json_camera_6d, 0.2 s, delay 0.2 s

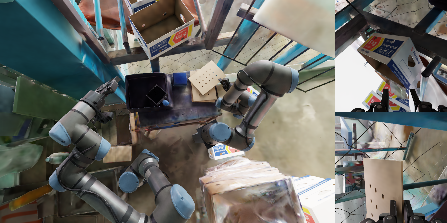R 405 -240 1326, -50 -57 65, 32 58 75, 13. L -227 -136 744, 42 -70 58, -76 8 65, 30. Camera 1886, 0 -19 -98
{"right": {"position": [0.405, -0.240, 1.326], "rotation": [0.804, -0.584, 0.110, 0.316, 0.576, 0.754], "gripper": 0.013}, "left": {"position": [-0.227, -0.136, 0.744], "rotation": [0.498, 0.708, 0.500, -0.760, 0.078, 0.645], "gripper": 0.030}}

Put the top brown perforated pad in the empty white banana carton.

{"right": {"position": [0.405, -0.251, 1.265], "rotation": [0.803, -0.585, 0.112, 0.242, 0.492, 0.836], "gripper": 0.000}, "left": {"position": [-0.227, -0.136, 0.744], "rotation": [0.498, 0.709, 0.500, -0.760, 0.078, 0.645], "gripper": 0.030}}
